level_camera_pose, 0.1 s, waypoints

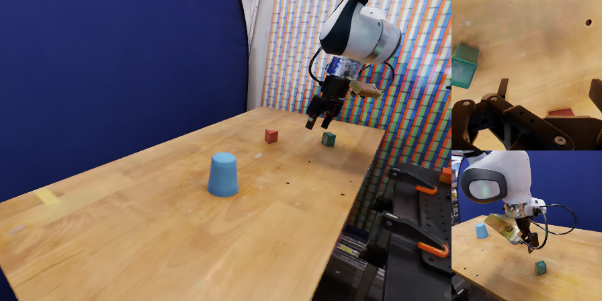R 303 251 744, -22 97 3, -78 -16 -60, 88. Camera 330, 1 41 91, 100 -3 0
R576563436478597503422484440088

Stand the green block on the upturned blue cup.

R587562445493600501407493465088
